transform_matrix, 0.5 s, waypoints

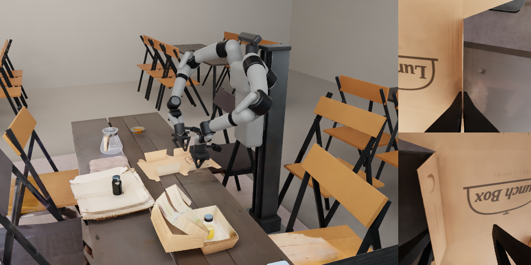R 305 -104 38, -4 37 -93, -9 92 37, 59. L 289 82 20, 2 -20 -98, -8 98 -20, 1. Camera 882 1695 821, -33 -88 -34, -94 35 0
right matrix: -0.995 -0.095 -0.038 0.305 -0.102 0.923 0.371 -0.104 0.000 0.372 -0.928 0.038; gripper: 0.059
left matrix: -0.996 -0.083 0.017 0.289 -0.085 0.975 -0.203 0.082 0.000 -0.204 -0.979 0.020; gripper: 0.001

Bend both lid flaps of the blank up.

right matrix: -0.995 -0.094 -0.018 0.306 -0.096 0.971 0.217 -0.097 -0.003 0.218 -0.976 0.038; gripper: 0.057
left matrix: -0.996 -0.083 0.016 0.288 -0.084 0.974 -0.213 0.079 0.002 -0.213 -0.977 0.021; gripper: 0.000
